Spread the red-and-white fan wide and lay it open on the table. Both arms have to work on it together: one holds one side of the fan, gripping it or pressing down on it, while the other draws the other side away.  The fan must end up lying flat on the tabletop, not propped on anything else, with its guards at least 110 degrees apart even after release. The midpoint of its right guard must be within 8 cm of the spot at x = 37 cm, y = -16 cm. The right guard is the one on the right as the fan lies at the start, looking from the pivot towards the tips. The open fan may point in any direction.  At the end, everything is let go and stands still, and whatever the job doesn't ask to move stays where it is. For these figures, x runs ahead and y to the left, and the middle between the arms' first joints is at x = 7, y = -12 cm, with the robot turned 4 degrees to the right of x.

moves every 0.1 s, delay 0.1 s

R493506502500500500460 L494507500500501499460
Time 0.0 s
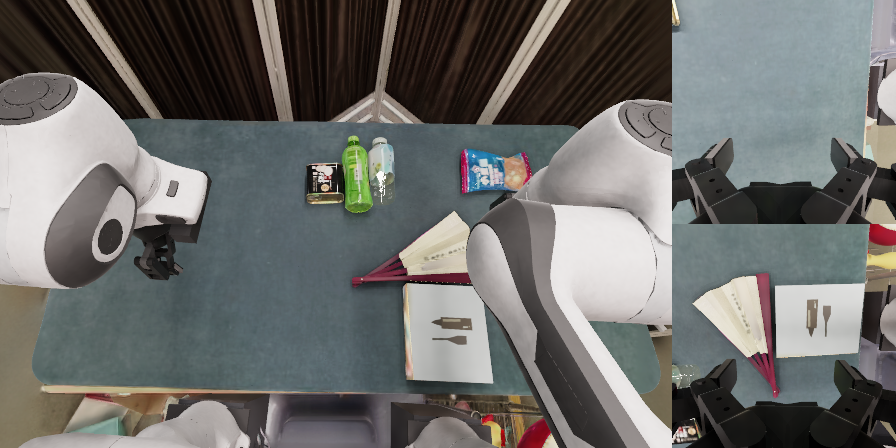C568 R560639290499600497494497400085e554553174 L436641298499600497492497400085e429553182

R486512504500499500460 L488514499500502497460
R471528508500499500460 L475531498500504494460
R458544512500498500460 L462547497499506491460
R451560513500498500464 L452561495499508489460
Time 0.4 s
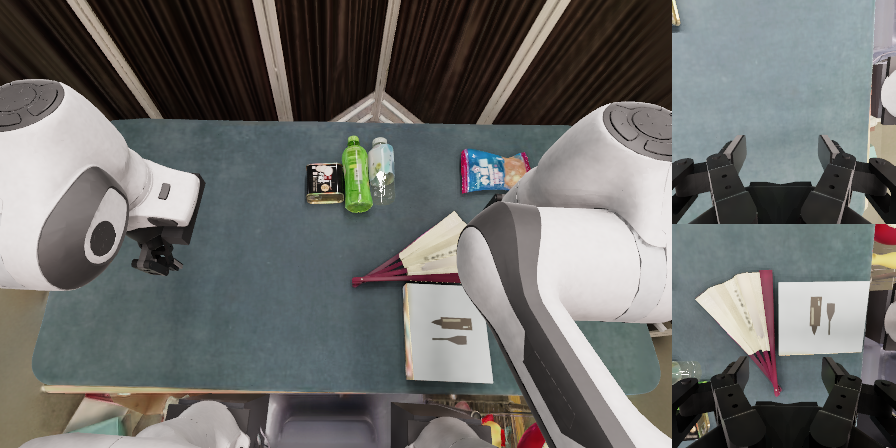C568 R557642292500600499495499400060e554552176 L433644298502600498491498400059e428553183

R449571512499498500473 L448568494498509488460
R454578511499499501482 L448570494498510489460
R459581510499499501491 L449569495498510489464
R466582508 L453563497498509490473
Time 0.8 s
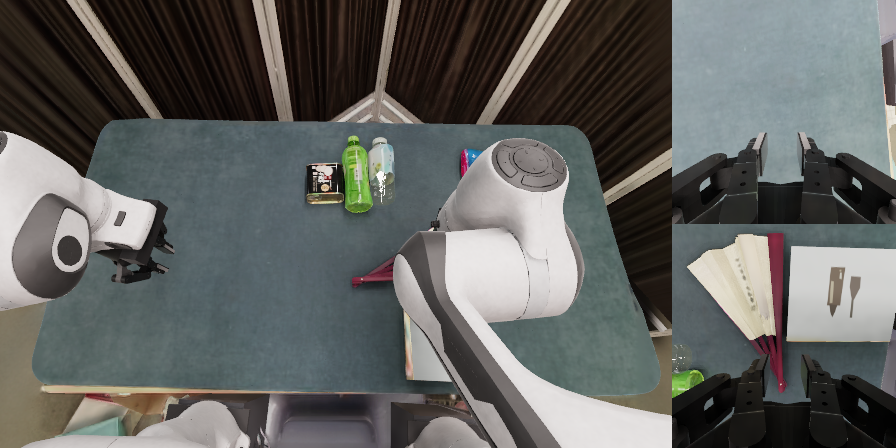C568 R543660296501600501499501400029e554548187 L418661296515599497483500401023e425550190

R471583506498499501500 L457558498497509491482
R478578504 L469545500498507493491
R483574503498500501500 L478534503498505495500
R488558502 L488521506498504497500
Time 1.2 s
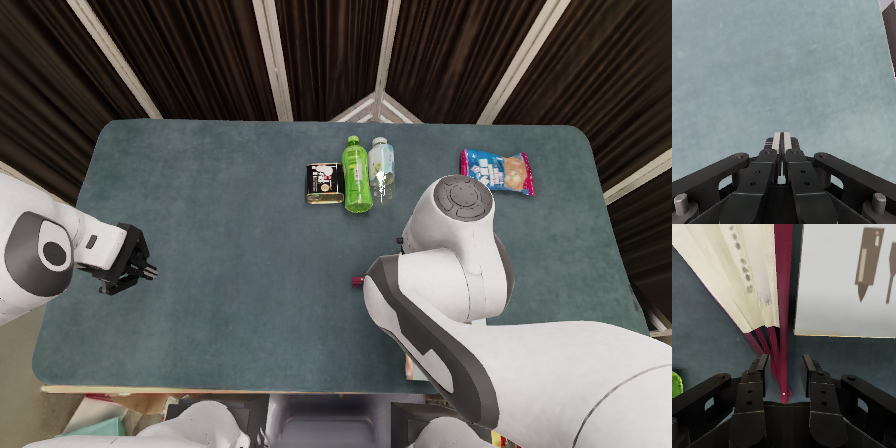C568 R535684298500600501502501400028e552546209 L404677294524597495475501403001e421547205

R493545501 L495512506499503498500
R496528501 L499506506
R497515502 L501504505
R498507503 L501504504
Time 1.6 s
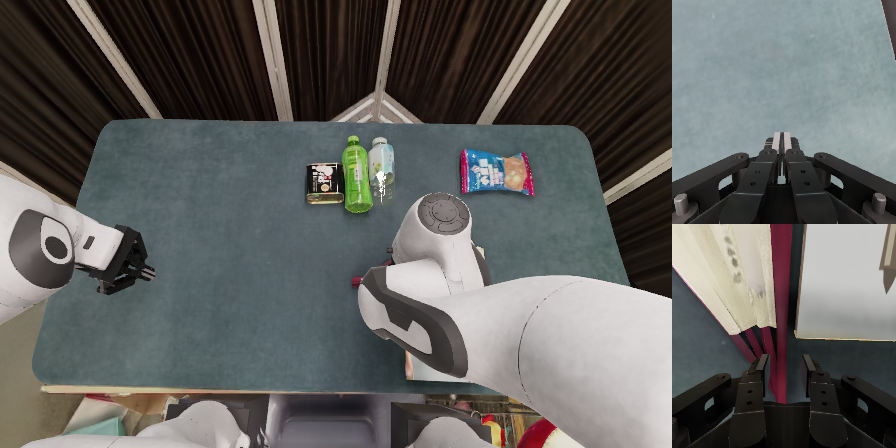C568 R534694298500600499502499400028e551546222 L403679295524597494474500404001e421546210

R498504503 L501504503
R499503502 L500504502
R499504501 L500503501
R500504500 L500502501
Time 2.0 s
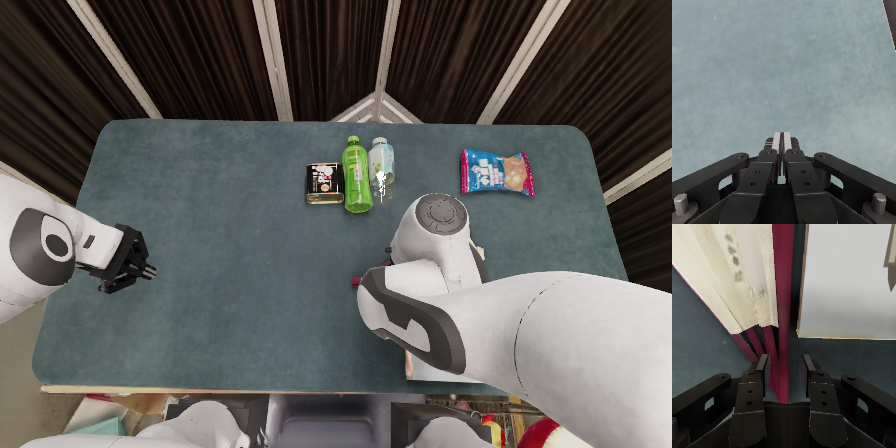C568 R533694298500600500502500400028e551547223 L403680295525597493473500404001e420546211

R500503500
hold
hold
hold
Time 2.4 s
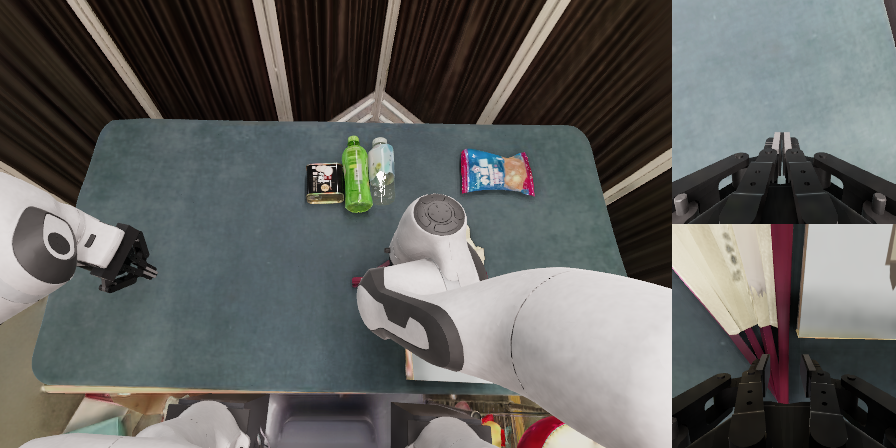C568 R533695298500600499501499400028e551547225 L403680296525597493473500404001e420546212

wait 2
R500502500
R500504501500499500500
R499507502
R499509502
R499511501
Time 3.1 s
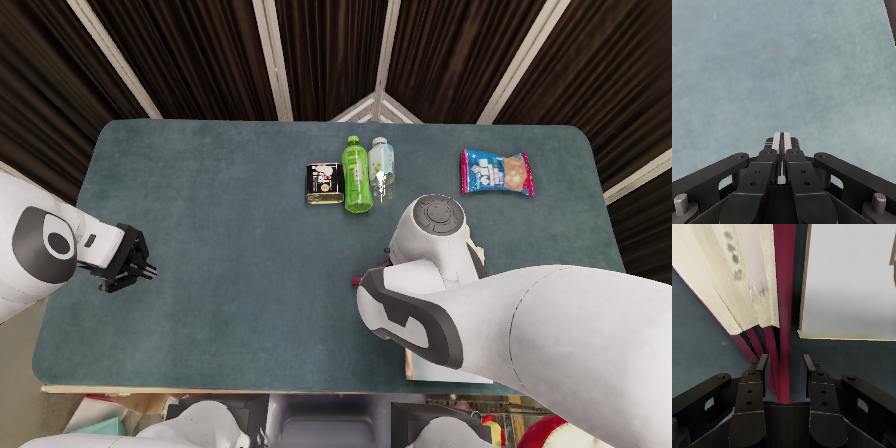C568 R533696299500600500502500400028e551547226 L403680296525597493473500404001e420546212

R499512501
R499512501
R500511501
R500511501
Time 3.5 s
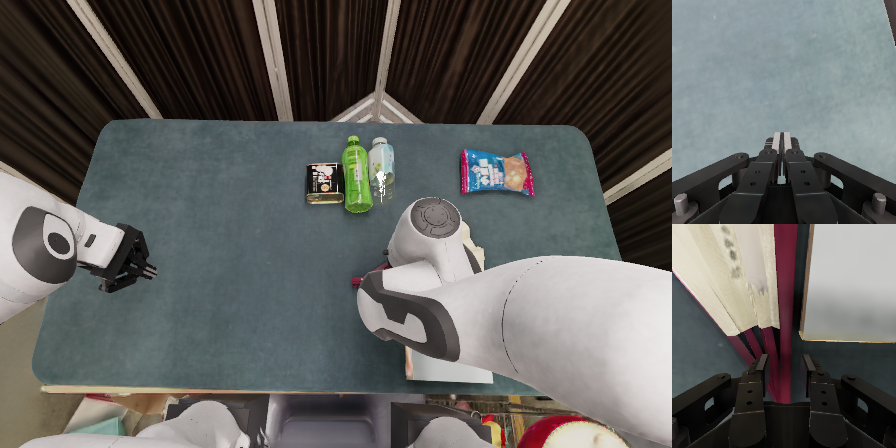C568 R533699299500600500502500400028e551548229 L403680296525597493473500404001e420546212

R500511501
R500511501
R500512501
R501512501
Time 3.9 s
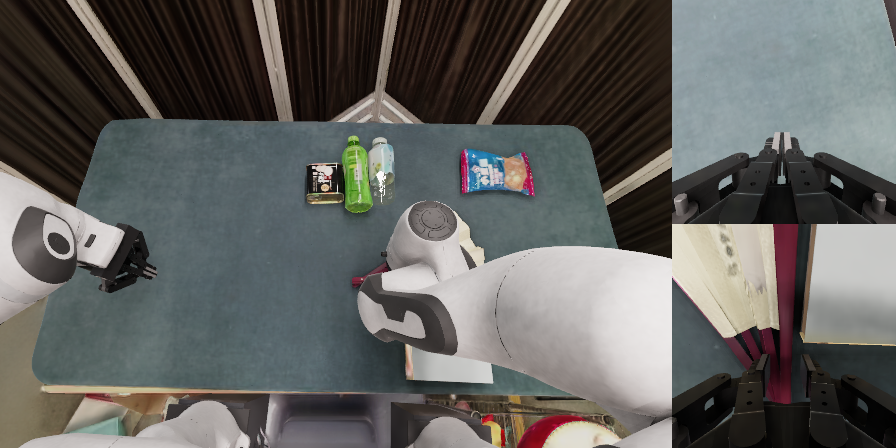C568 R532702299500600500502500400028e551549233 L403680296525597493473500404001e420546212

R502512501
R502512501
R503514499
R503513498
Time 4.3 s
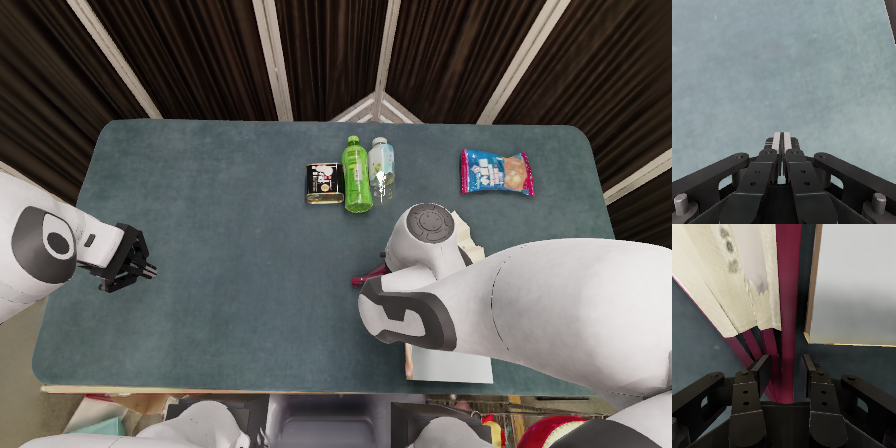C568 R532704300500600501502501400028e551550236 L403680296525597493473501404001e420546212

R503511497
R502508497
R502505498
R502503499
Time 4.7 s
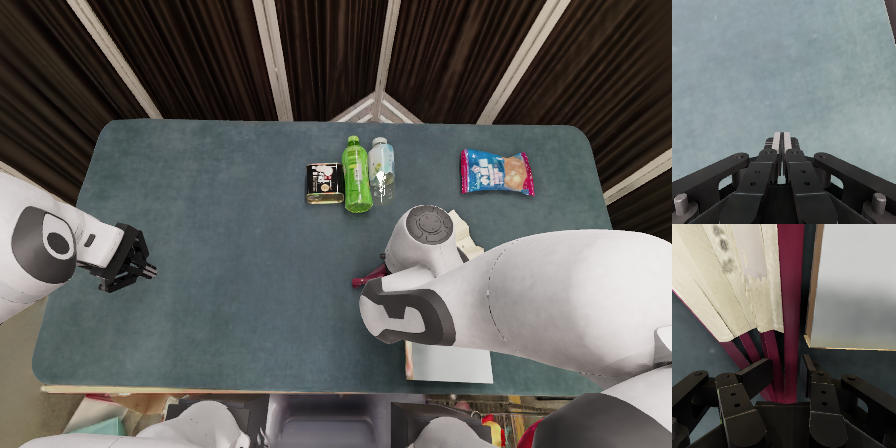C568 R532706299500600500502500400028e551551238 L403680296525597493473500404001e420546212

R501502499
hold
hold
hold
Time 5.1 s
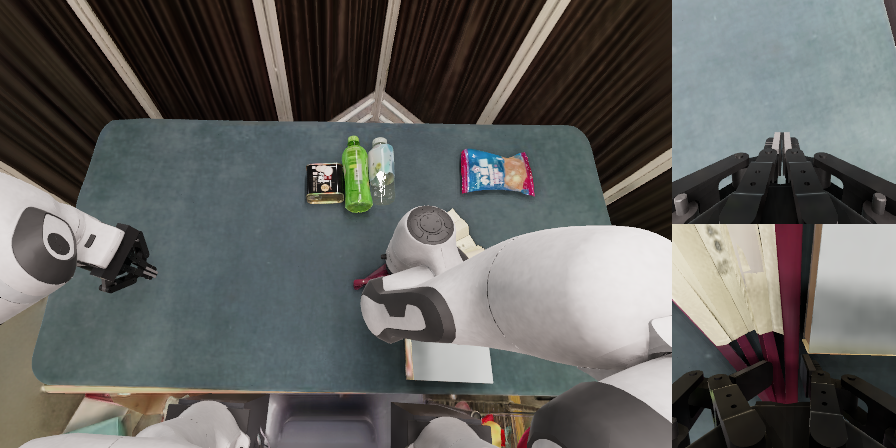C568 R533707299500600499502499400028e551551239 L403680296525597493473500404001e420546212

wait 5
R500496500
R500494500
R500490498
R500487497501499500500
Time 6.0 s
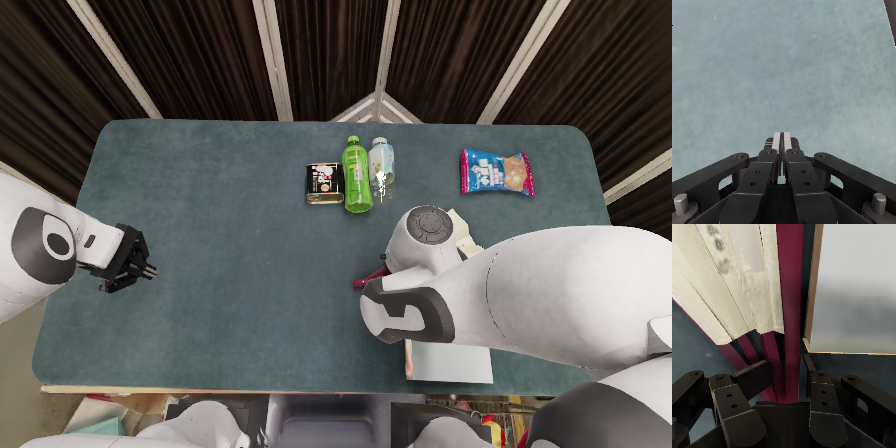C568 R533707299500600499502499400028e551551239 L403680295525597493473500404001e420546212

R501486495
R501487492
R502490490
R502492490
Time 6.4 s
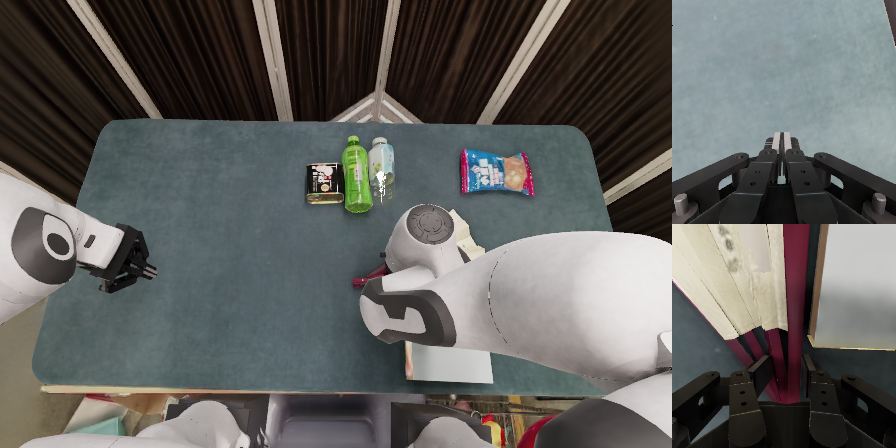C568 R532704300500600501502501400028e551550237 L403680295525597493473500404001e420546212

R502495490
R502496491
R502497492
R502497495
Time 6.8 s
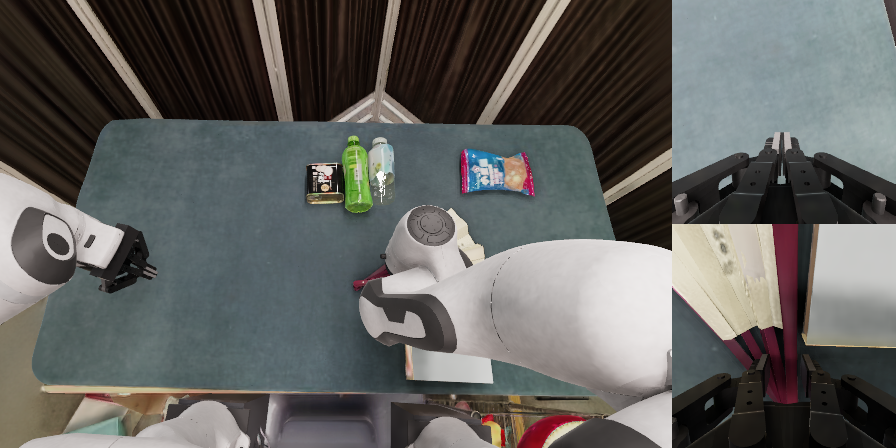C568 R532704298500600500502500400028e551550235 L403680295525597493473500404001e420546212

R502497497
R502497500
R502498502
R502499502
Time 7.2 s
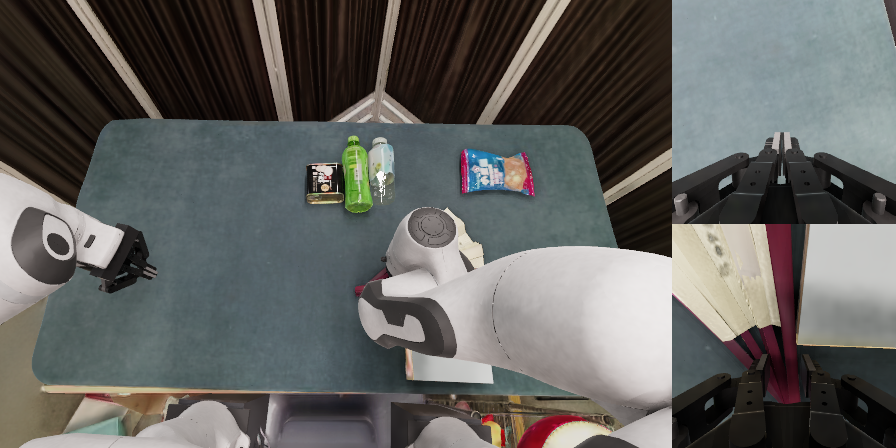C568 R533703297500600500503500400028e551549233 L403680295525597493473500404001e420546212

R501500502
hold
hold
hold
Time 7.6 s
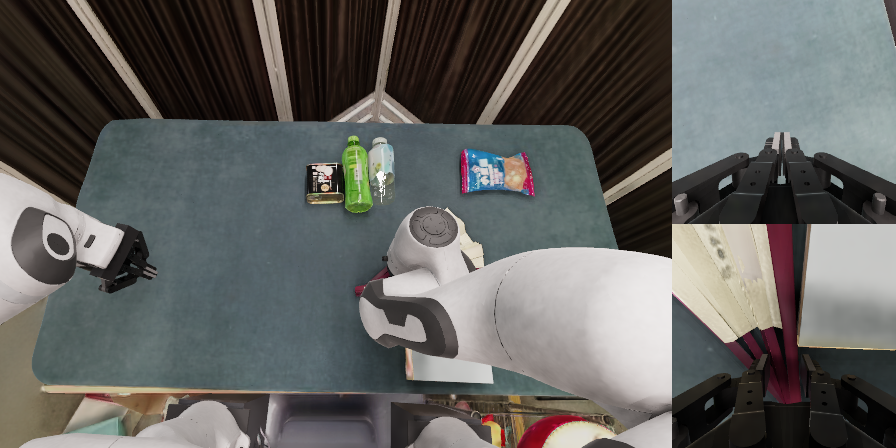C568 R533703297500600500503500400028e551549232 L403680295525597493473500404001e420546212

hold
R500498500
R500495500
R500493499500499500500
R500492499500497500500
R501493496500495500500
R501495493500493500500
R502497492500494500500
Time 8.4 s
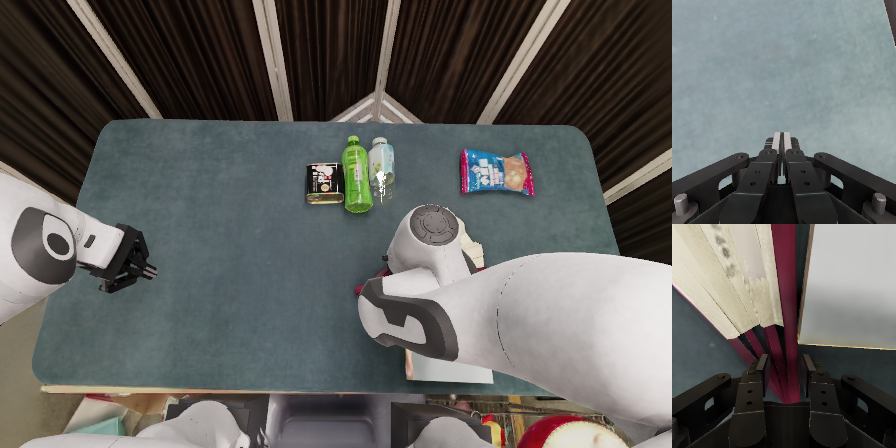C568 R533701297500600500507500400028e551548231 L403680295525597493473500404001e420546212

R502498492500495500500
R501499494
R501499496
R500499498
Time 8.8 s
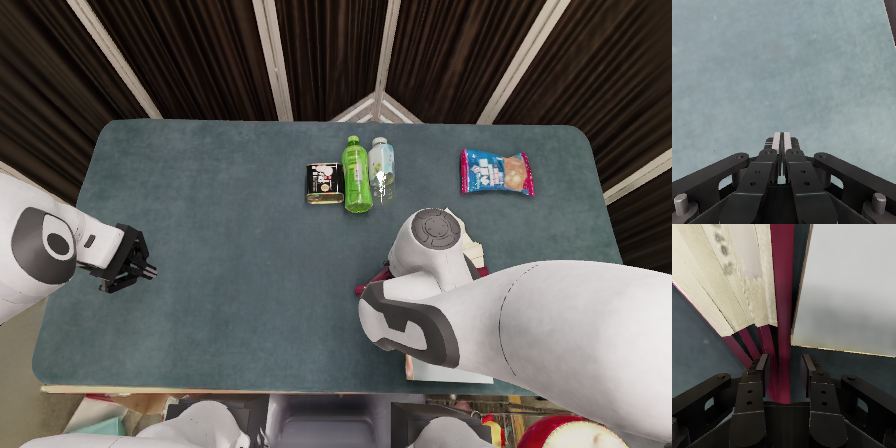C568 R533701295500600500511500401028e551548229 L403680295525597493473500404001e420546212

hold
hold
hold
R501500498
R501502497
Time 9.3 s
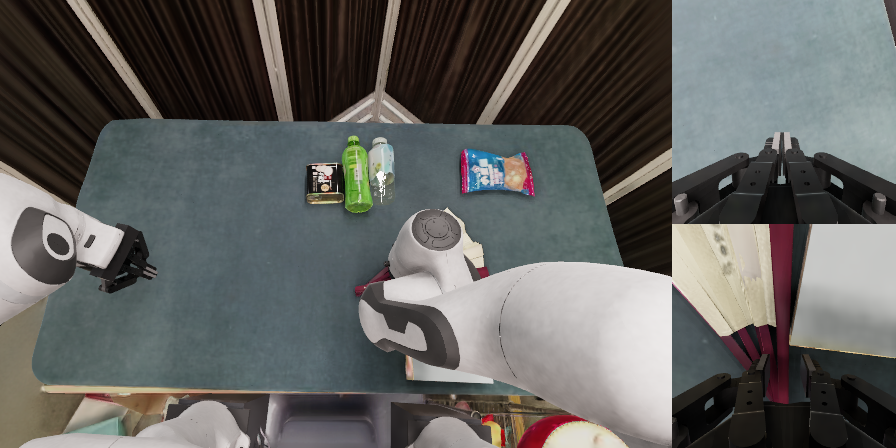C568 R533701295500600500512500401028e551548229 L403680295525597493473500404001e420546212

R501504498
R501505499
R500506501
R500507502
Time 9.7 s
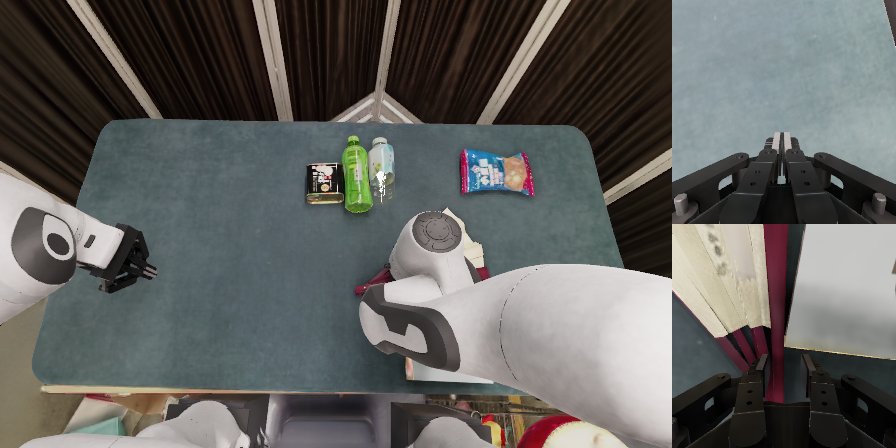C568 R534701294500600499512499401028e551548229 L403680295525597493473500404001e420546212

R500508503
R500509503
R500510503
R500511503
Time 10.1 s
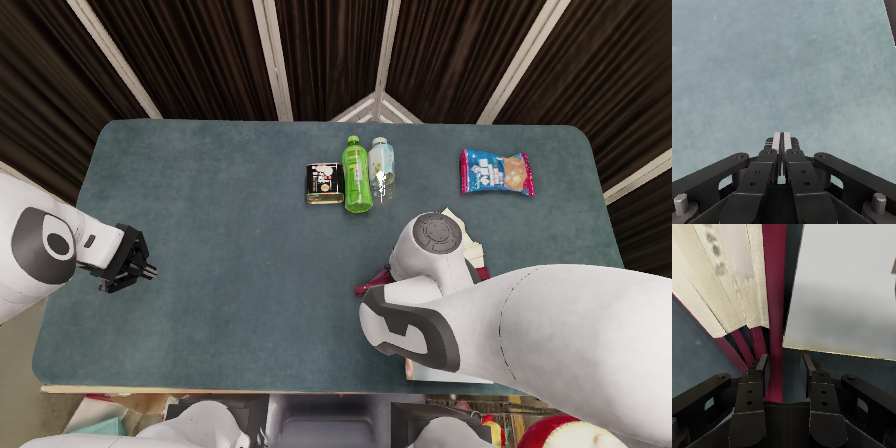C568 R534702294500600499512499401028e551548229 L403680295525597493473500404001e420546212

R500511503
R500510503
R500509504
R500508504
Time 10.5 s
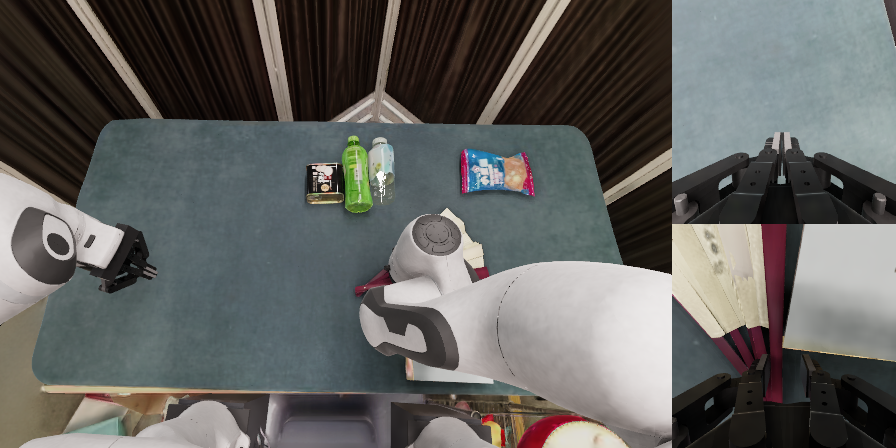C568 R534703294500600499512499401028e551548230 L403680295525597493473500404001e420546212

R501507504
R501506503
R500500500500500500500
hold
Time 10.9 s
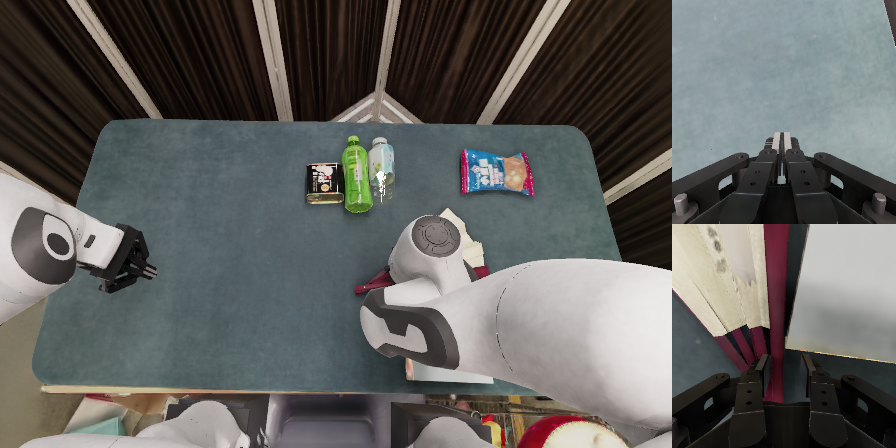C568 R533703294500600500513500401028e551548231 L403680295525597493473500404001e420546212

hold
hold
R499500505500500500472
R499500509499501500472
R499500509499501500475
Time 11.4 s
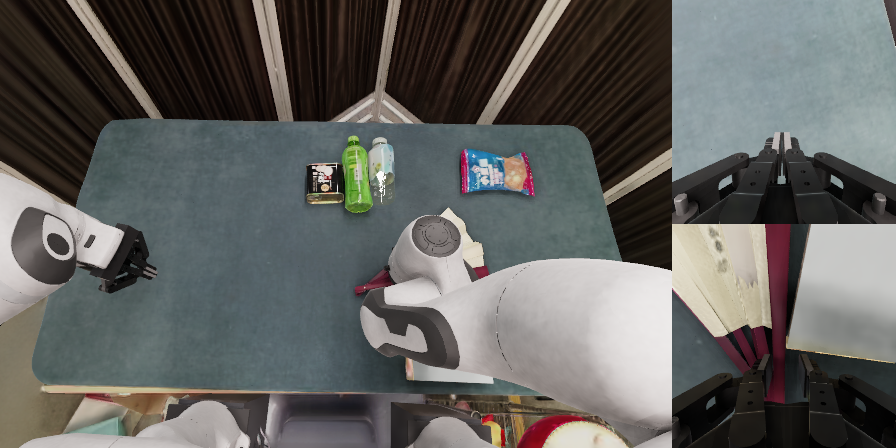C568 R533703295500600501513501401017e551548231 L403680295525597493473500404001e420546212

R499501506499500500484
R499502504498500499488
R499502503498500499488
R499497503498500499488
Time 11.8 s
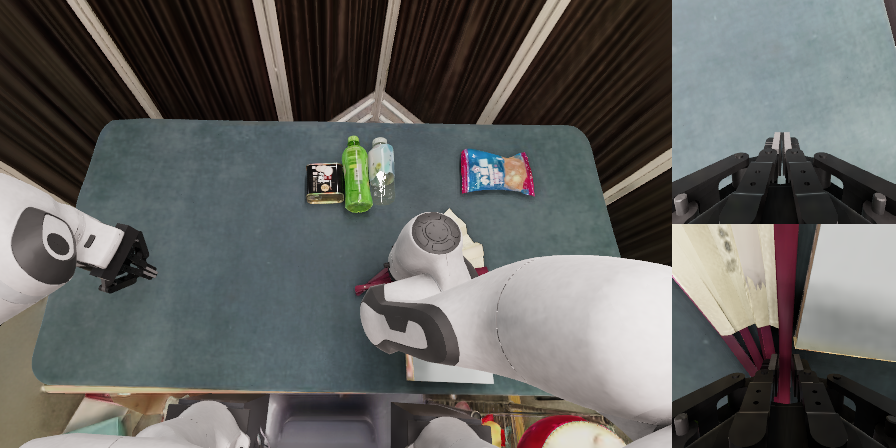C568 R533703296500600501513501401012e551549232 L403680295525597493473500404001e420546212

R499493503
R497482504499501498490
R494472504
R489462504501501497490
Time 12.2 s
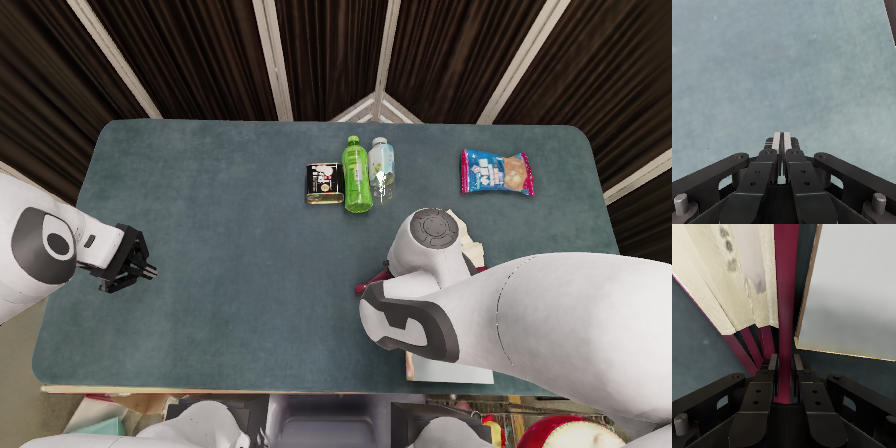C568 R533702296501600499513499401012e551548230 L403680295525597493473500404001e420546212

R484455503501500497490
R479456501502500497490
R477460499502500497490
R480469497
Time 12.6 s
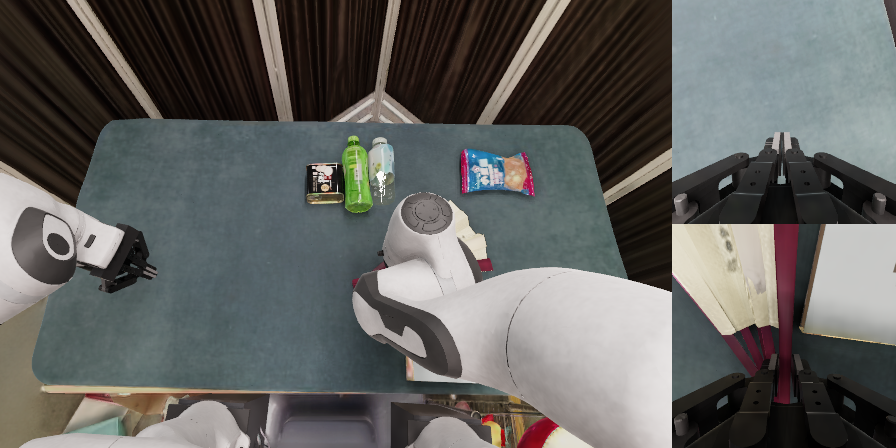C568 R531693298504600499513499401012e551547223 L403680295525597493473500404001e420546212

R484476495
R489483496
R492488496
R493490497
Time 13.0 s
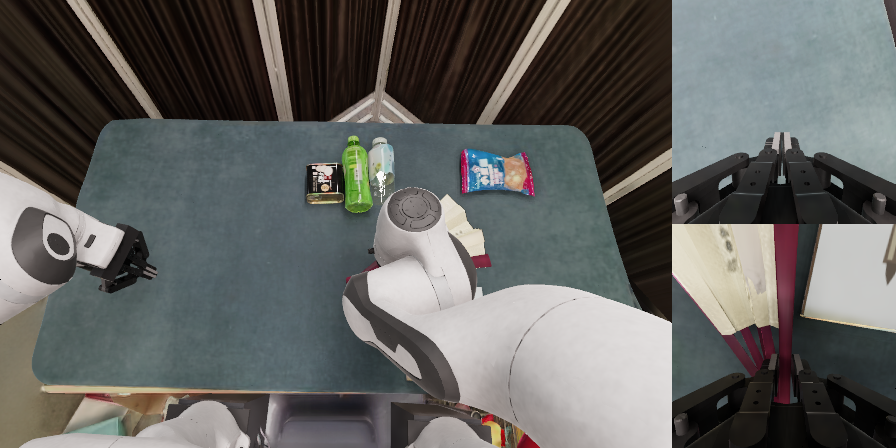C568 R527688298505600501514500401012e550546217 L403680295525597493473500404001e420546212

R493491497
R493491497
R493491497
R493492497
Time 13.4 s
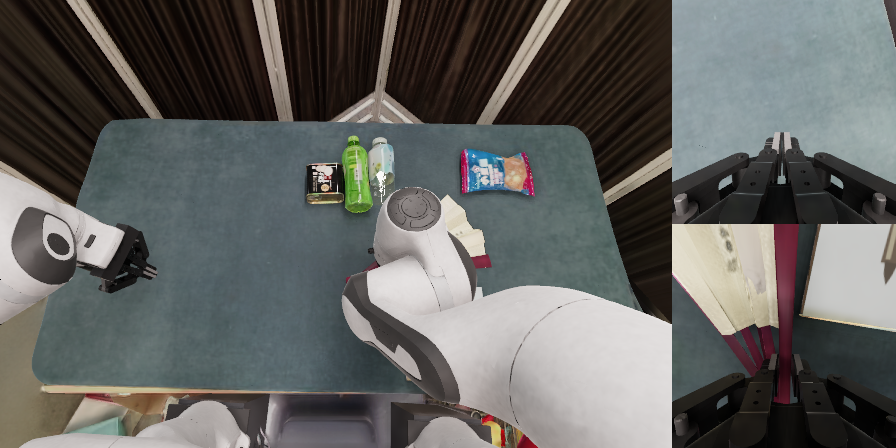C568 R527688298505600500513499401012e550546216 L403680295525597493473500404001e420546212

R495493498
R498496499
hold
hold
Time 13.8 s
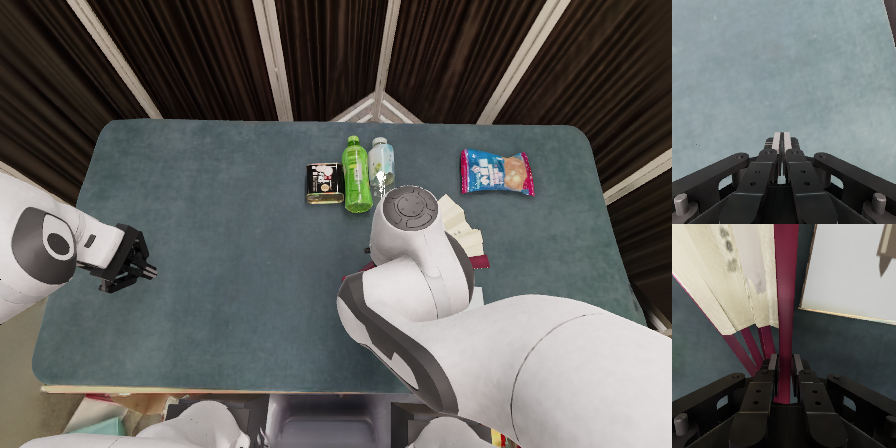C568 R525685297505600501513500401012e550546214 L403680295525597493473500404001e420546212

R502502499
R501503499
R501503499
R501502499
R501502500
R501502500
R501502500
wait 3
R500501502
R497501498 L500500499
R494500494500498500490 L501501498
R485500483500494500490 L502501496
R476500473500491500490 L504502494
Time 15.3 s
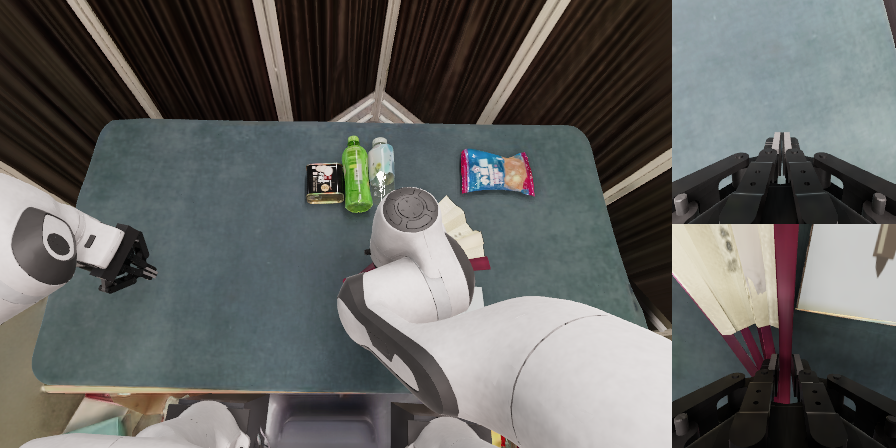C568 R525686296505600500513499401012e550546214 L403680295525597493473500404001e420546212

R466498463501485500490 L505502493
R462496458502481500490 L505502492
R459494459502476500490 L505502492
R459493462503473501490 L505503493
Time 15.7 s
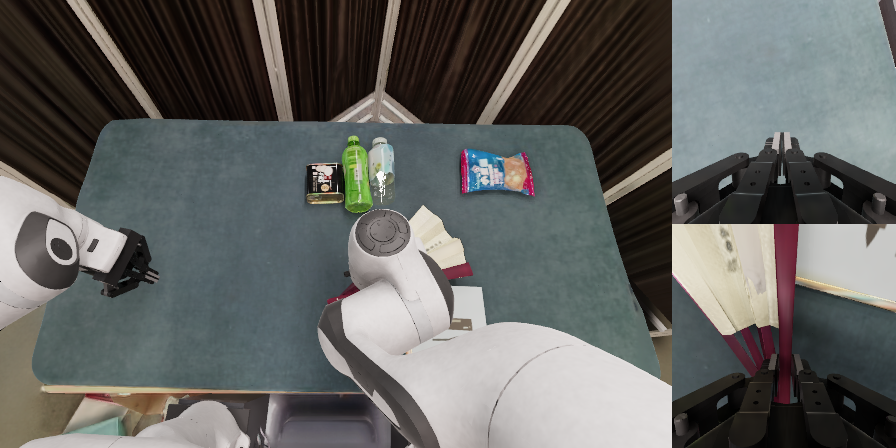C568 R514688285506600499528497404012e549546210 L405681293525596492473499404001e421546211

R459493469503470501490 L505504493
R460494474502468501490 L505505494
R460496481502467501490 L504506495
R460498487501466501490 L504506496
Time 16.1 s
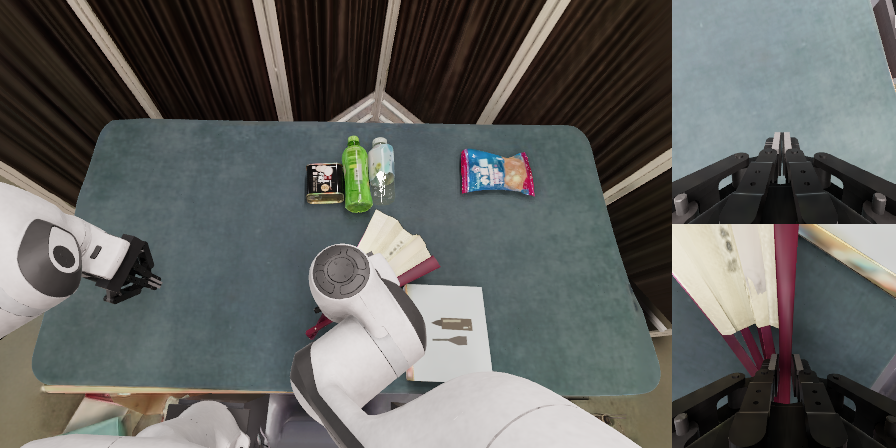C568 R501687276505600502555499416012e549546206 L406682290526596491473499404001e421546209

R459501493501464501490 L503507497
R457505499500463501490 L503508498
R457511504499462501490 L503509498
R457515507498461501490 L502509498
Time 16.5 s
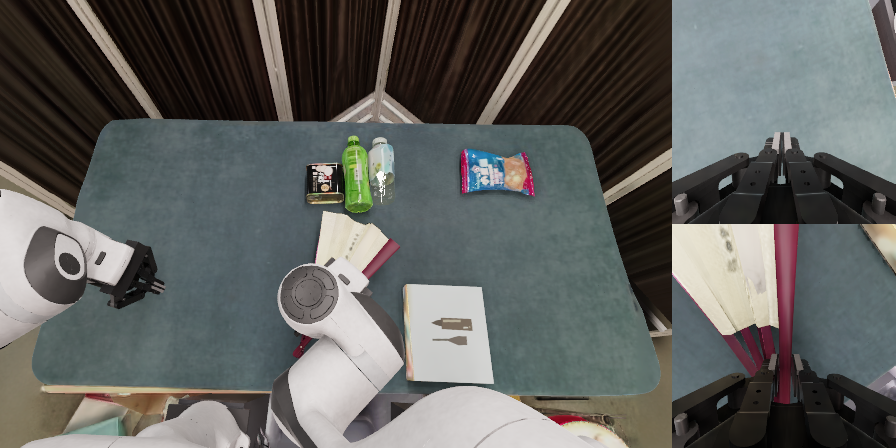C568 R491687273503600505580500440012e547546209 L407684288526596491473499404001e421546209

R457519509498461501490 L502510499
R457521510497461501490 L501510500
R457522511497461500490 L501511500
R456522512497460500490 L501512501
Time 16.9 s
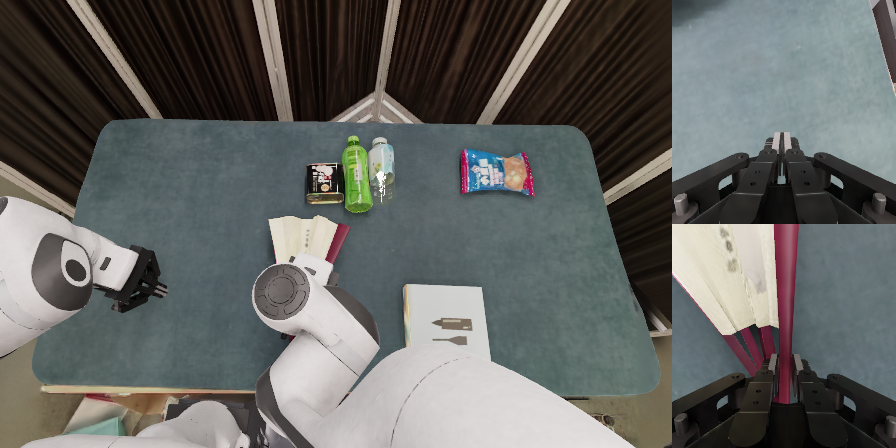C568 R481692275501600503596500472012e541548220 L408686287525596492473499404001e421546209

R456522513498460500490 L500514501
R456521513498460501490 L500515502
R456520512498460501490 L500515502
R456518511498460501490 L500515503
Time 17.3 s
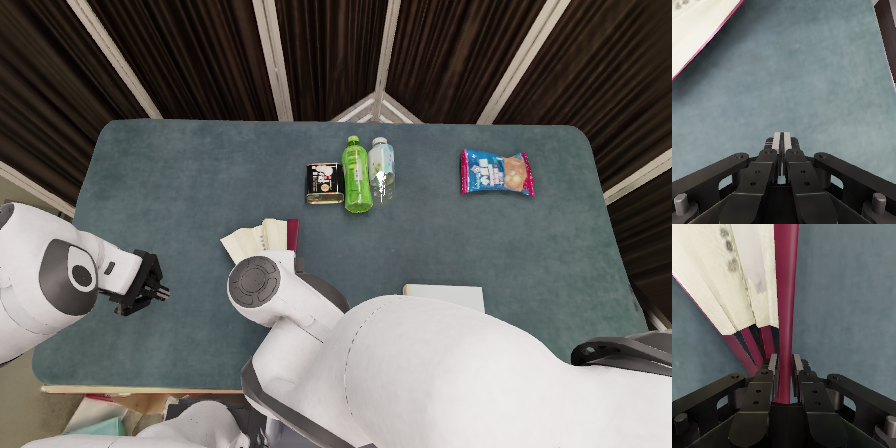C568 R470697278501600502599499510012e536551232 L408689286524597492473499404001e421546210

R457516510498461500490 L500515504
R459514509499463500490 L500516504
R464511507499467499490 L500515504
R468508505499470499490 L499515504
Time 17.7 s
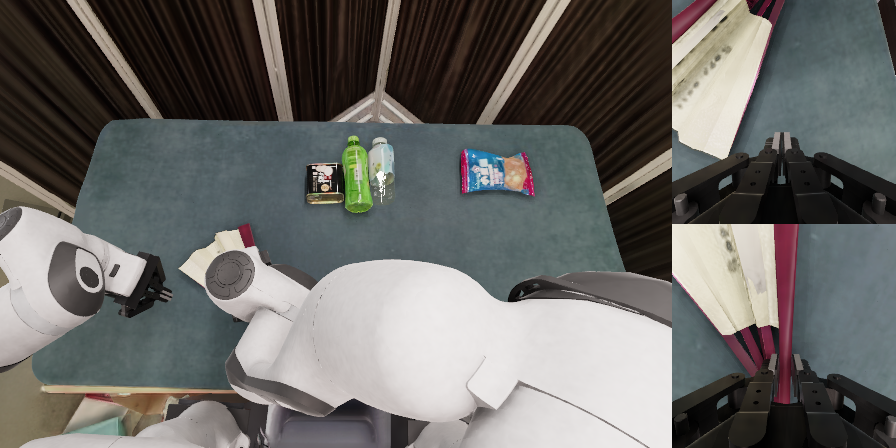C568 R460702280499600500590501543012e531556240 L409691286525597492474499404001e421546213

R475505504500476499490 L498513504
R481502503500481499490 L498511505
R488500503500487498490 L498509505
R492500502500491498490 L498507505
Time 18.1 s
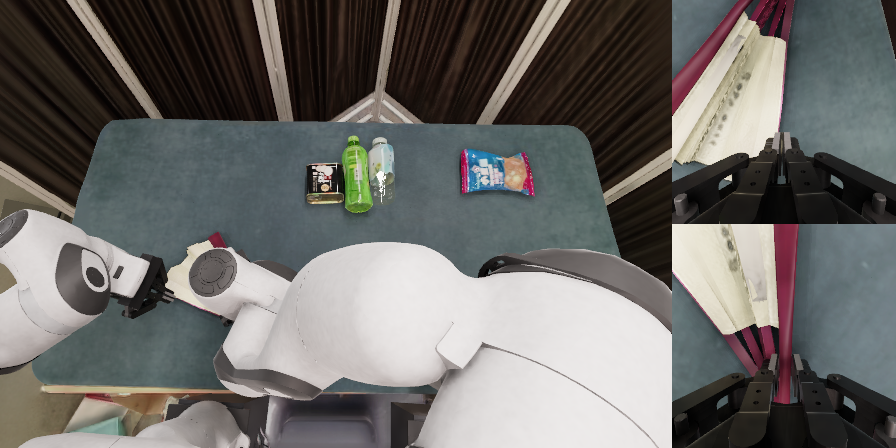C568 R455703280498600500582501558012e529558244 L409693286525597492474498404001e421546216

R495500502500494498490 L497506505
R496500502500495498490 L497505505
R496500502500495498490 L497505504
R496500502500495498490 L498504503
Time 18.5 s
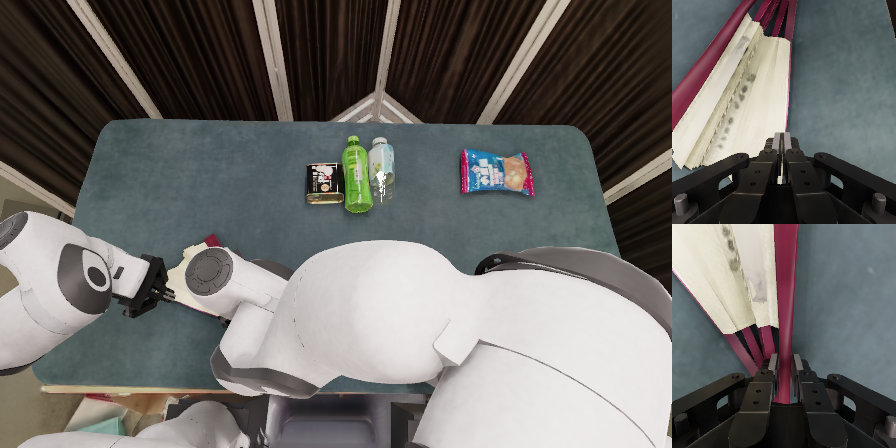C568 R454703280499600499580501560012e528559245 L409694286525597493473500404001e420546217

R496501502500497499490 L499502502
R497501501
L499499502
L499498501
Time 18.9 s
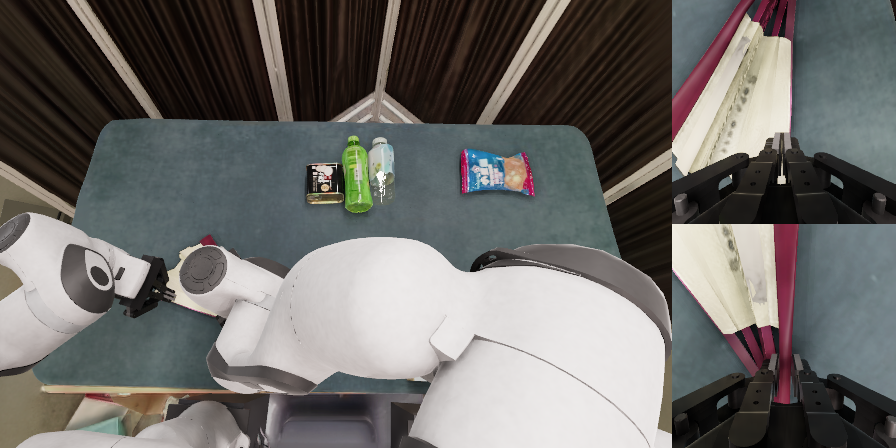C568 R453703281500600500578500562012e528559245 L409695287525597493473500404001e420546219

hold
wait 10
L501504499
L502509499
L502518500
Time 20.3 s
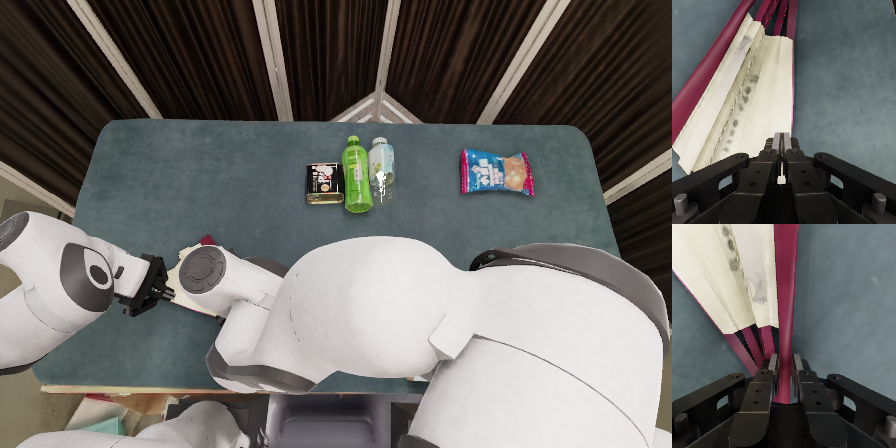C568 R453703281500600500578500563012e528559245 L408695287525597494473501404001e420546220

L502526500
L500529501
L498529501499501503499
L495525502499501504499
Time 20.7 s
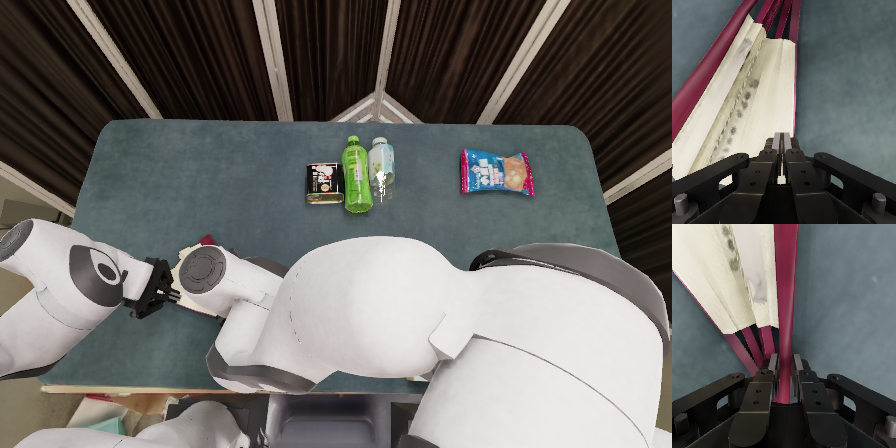C568 R453703281500600500578500563012e528559245 L410699286528596494474502403001e421546225

L494521503499501504499
L493517504499501504499
L494515504500501504499
L495514504500501503499
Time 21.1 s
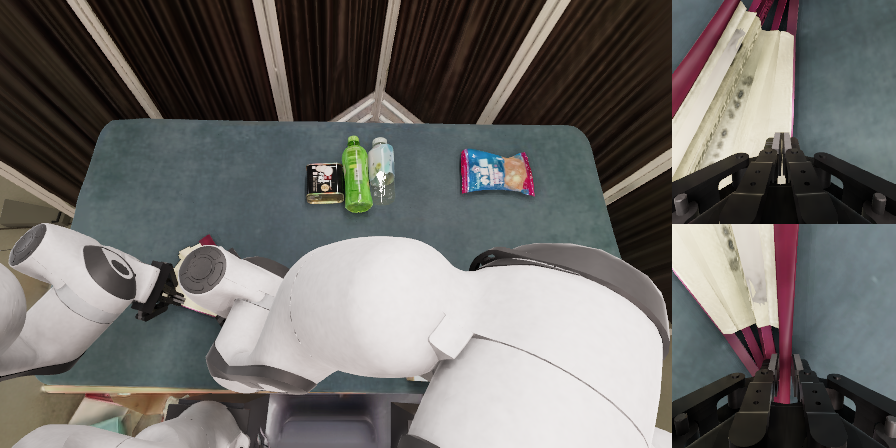C568 R453703281500600500578500563012e528559245 L410704286528596493474501403001e423547234

L496513504500502503499
R503500501502504499490 L496512504500502503499
R505500502503508499490 L496511504500502504499
R510498505506517497490 L497510503499501504499
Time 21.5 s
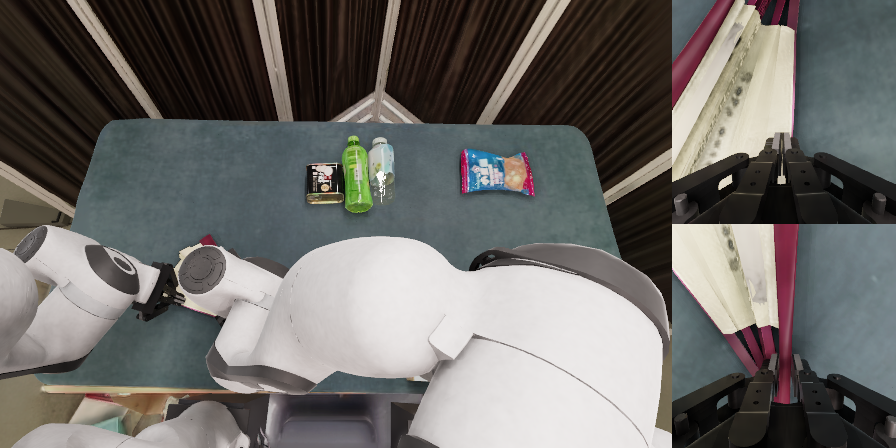C568 R453703280500600500579500561012e528559245 L410705287528596494474502403001e424548237

R515497507509524496490 L497510502499501504499
R521495508512530496490 L497510501499501504499
R524493509513534497490 L498510501499501504499
R527492507513536498490 L498509501499502504499
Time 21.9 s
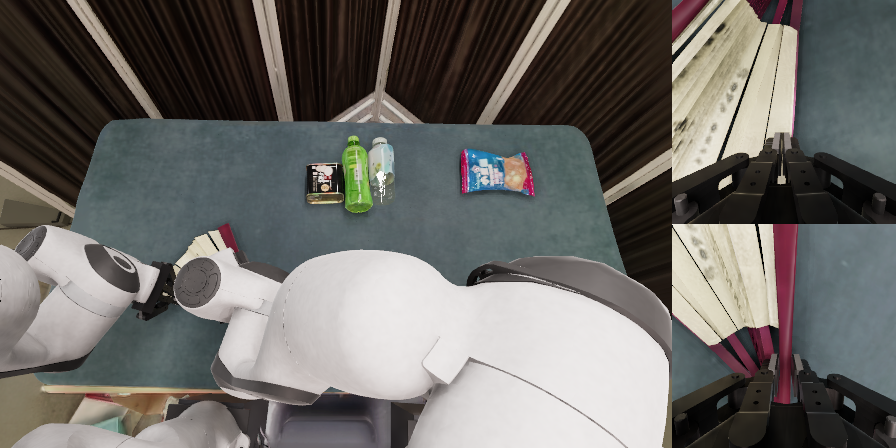C568 R456702282505599509592492538012e527558241 L409706287528596494474502403001e424548238

R528491506513537499490 L498508501499502504499
R530492504511537500490 L498508500499501504499
R531492503510537501490 L497508500499501503499
R532493501508537503490 L497508499498501503499
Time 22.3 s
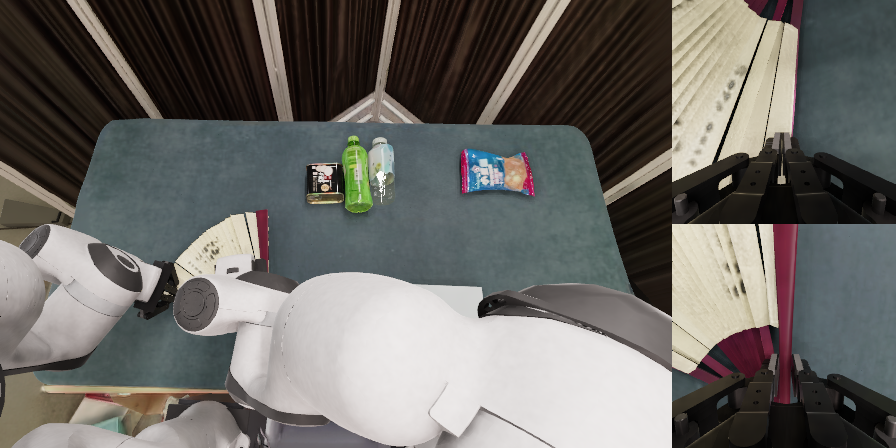C568 R461700282510598516599489507012e527556236 L410706288527596494473502404001e425548238

R533494500508538503490 L496508497498501503499
R533496497507538504490 L496508496498500503499
R533497494507538504490 L495508495498500503499
R532498491506538504490 L494508494498500503499
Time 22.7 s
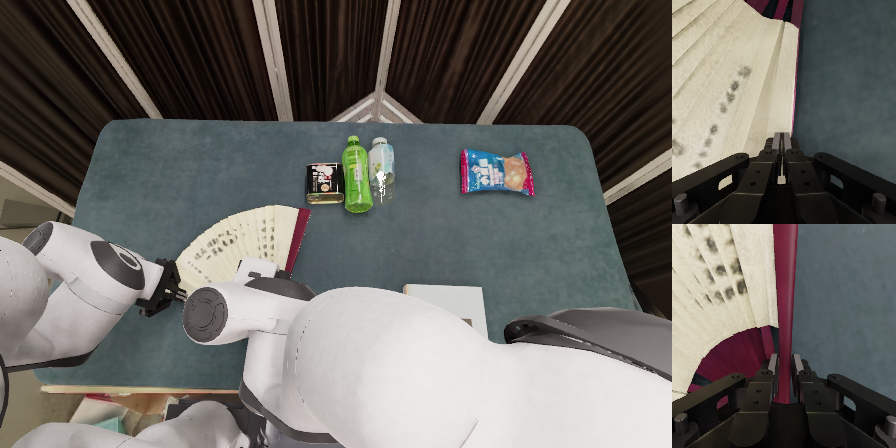C568 R469698281514597520594494466012e530553232 L411706289527596495472503404001e425549239

R531499488506538504490 L494509493498499503499
R528500485506538504490 L493509492498499503499
R526500482506537504490 L493509492498499503499
R522500481505533503490 L492508493498499503499
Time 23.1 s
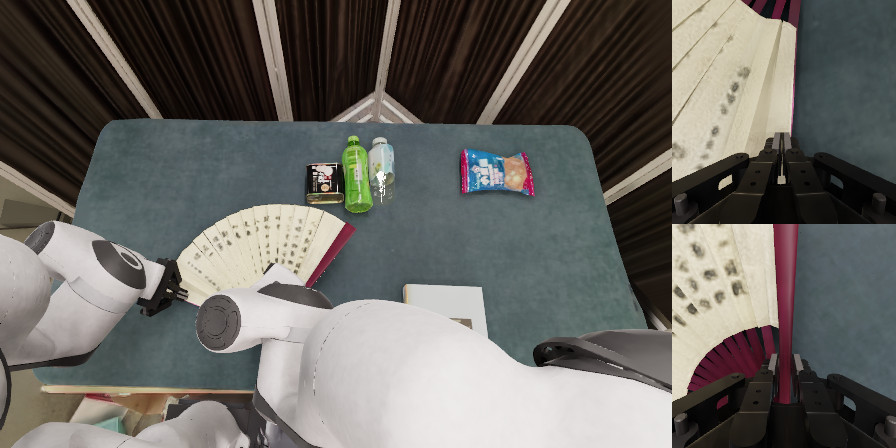C568 R475698279516597519577500437012e532551229 L411706289527596495472502404001e425549239

R519499481505529503490 L493507493498500503499
R516498484504522502490 L493507493498500503499
R513497487503517501490 L493507493498500503499
R511497491502511500490 L493507493498500503499
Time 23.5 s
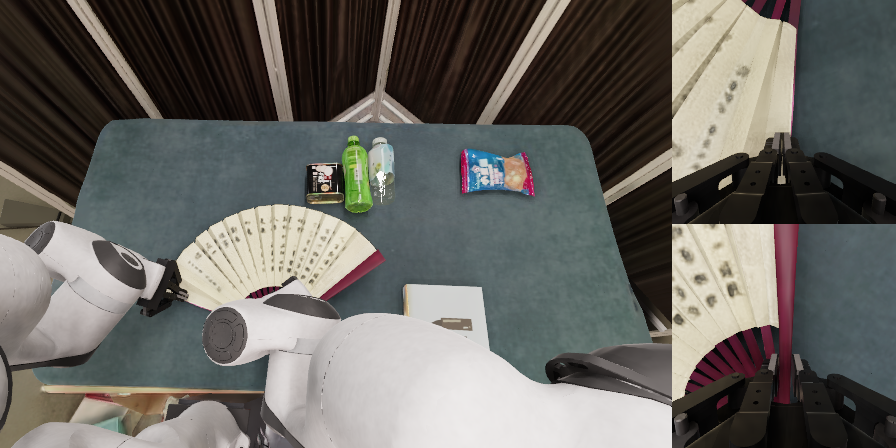C568 R478699275518597519556506417012e534551227 L411706289527596494472502404001e425549239

R510496494501507499490 L493507493498500503499
R509498497498504501490 L493501493498500503499
R509499498496503502490 L493495493498500503499
R510503500491502506490 L493482494498499503499
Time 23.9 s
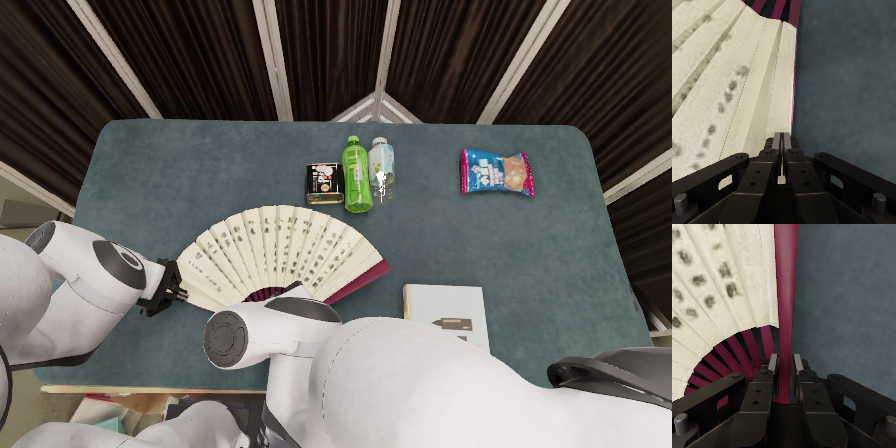C568 R479699274518597518552506415012e534550227 L411706289527596494472502404001e425548238

R510506503486501510490 L494468494
R511508505484500512490 L498459496
R511509507484499513490 L503453497502497498499
R508509506488498510490 L505459497503497497499
